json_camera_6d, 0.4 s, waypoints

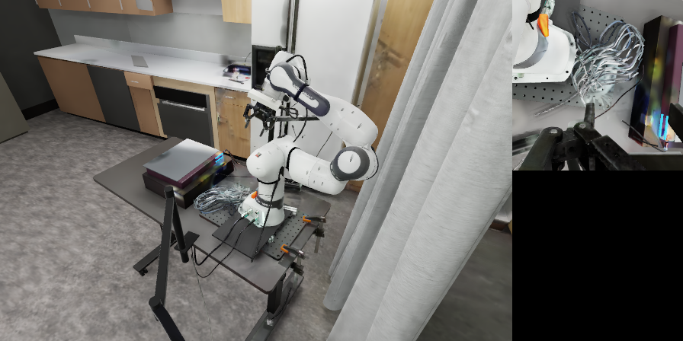R -11 -173 1214, -39 81 43, -86 -49 14, 72. Camera 956, 0 -81 -58
{"arm": {"position": [-0.011, -0.173, 1.214], "rotation": [-0.322, 0.316, -0.892, -0.862, -0.487, 0.139], "gripper": 0.072}}

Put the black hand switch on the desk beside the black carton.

{"arm": {"position": [0.131, -0.153, 1.224], "rotation": [-0.699, 0.120, -0.705, -0.609, -0.615, 0.500], "gripper": 0.072}}
